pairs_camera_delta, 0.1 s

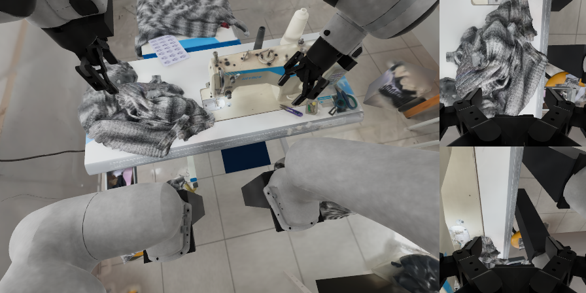R 215 -169 530, -43 55 71, 29 83 -47, 85. L -265 -176 418, 0 29 96, 21 94 -29, 85. Camera 660, 0 -32 -95

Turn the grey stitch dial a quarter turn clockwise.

R: position x=-7 y=+21 z=+24 rotation rx=-1.0 ry=-15.2 rz=+8.3
